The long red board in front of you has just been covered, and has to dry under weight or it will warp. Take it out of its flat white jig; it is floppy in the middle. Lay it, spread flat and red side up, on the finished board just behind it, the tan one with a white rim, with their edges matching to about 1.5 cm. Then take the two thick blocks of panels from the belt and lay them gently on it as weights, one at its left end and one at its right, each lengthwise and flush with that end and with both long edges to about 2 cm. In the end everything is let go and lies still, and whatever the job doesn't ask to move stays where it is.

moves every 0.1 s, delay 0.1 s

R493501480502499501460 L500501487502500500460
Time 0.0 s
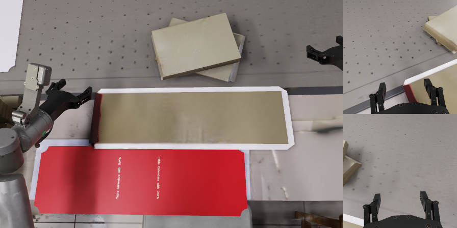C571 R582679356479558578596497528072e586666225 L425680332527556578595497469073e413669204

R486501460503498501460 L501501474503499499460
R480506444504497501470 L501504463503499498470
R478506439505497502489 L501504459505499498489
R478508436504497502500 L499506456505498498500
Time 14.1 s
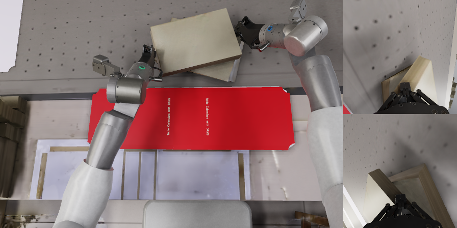C571 R529697378454572552548570446000e569651263 L473697364511566574509425566000e435670242

R484492498501497503500 L515492501502503498500
R484492498501497503500 L515492500502503498500
R484492498501497503500 L515492500502503498500
R484492498501497503500 L515492500502503498500
R484492498501497503500 L515492501502503498500
R484492498501497503500 L515492501502503498500
R474492486501498503500 L508492492502505498500
R464492474501499504500 L501493483501507498500
R454494460501500505500 L489494474501507498500
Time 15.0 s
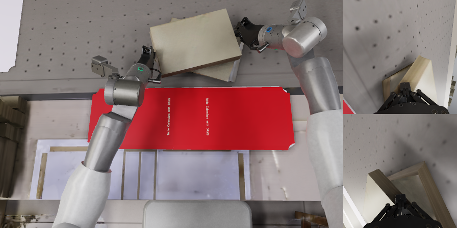C571 R527696374455572553547569446000e568654259 L470697361513566574511425565000e431670238

R450494453500501504500 L484494469502508498500
R448494449500501504500 L481495466502508498500
R447494449501500504500 L481495466501508498500
R448495449500500504500e496517468 L482494467501508497500
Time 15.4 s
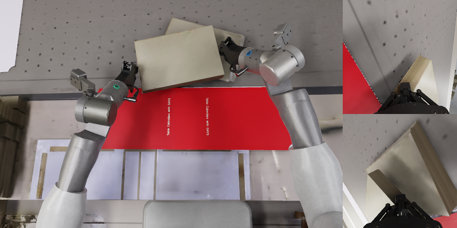C571 R514696358459571557542570442000e565665246 L457697348518566573515425565000e420671226

R449495448500500504500e499513472 L482494467502509497500
R449495447500500503500 L482494467502509498500
R450496447500500502500 L482494467502508498500e483492464
R449495448500500503500 L481494468502508498500e485491464
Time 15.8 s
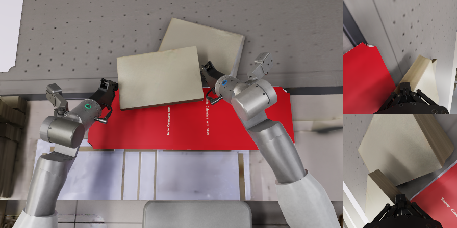C571 R501696342464571560538570439000e563670234 L443697336523566571520425563000e409667212

R450495448499500504500e496506481 L481494467502508497500
R450498447499500504500e498504484 L481498467502508498500
R452502448500500502500 L483502467501508498500
R460514458 L490514474501506498500
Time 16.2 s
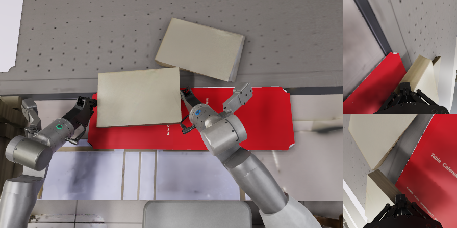C571 R488698325468571562533570437000e561672226 L430698324529566570524425561000e404663200

R467521468499498503500e498502488 L494522482501505498500e507499482
R480522482e505500497 L504524489500504497500e511505492
R487519490499498502500 L507520497501502497500
R496511496500499501500 L506510500501501498500
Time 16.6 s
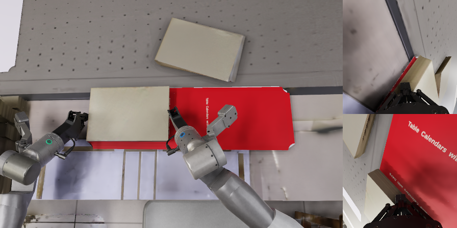C571 R483707319468572562532570436000e561673222 L424707320529565570525424560000e404662194

R501506498500500500500 L501506498499500500500
R504504499499500499500e509498508 L497504499
R507505500499501498500e511498510 L493503500499499501500
R514500503 L487499500
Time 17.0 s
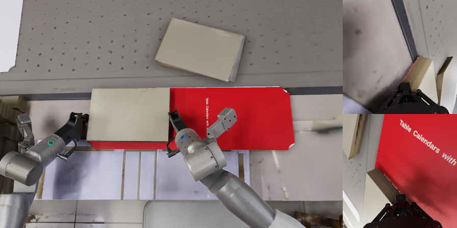C571 R484709319468572562532570436000e563673222 L424709320529566569525425561000e404662194

R516498500 L483496500
R511498500 L488497500
R504501499 L495500499
hold
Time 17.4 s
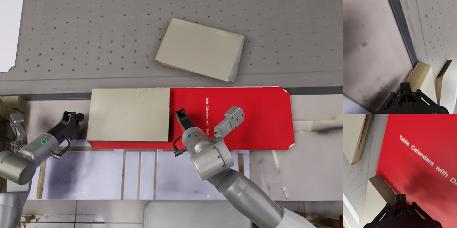C571 R488708319469572563532570436000e566672223 L420708320529566569525425561000e403661195

hold
hold
R501501499
hold
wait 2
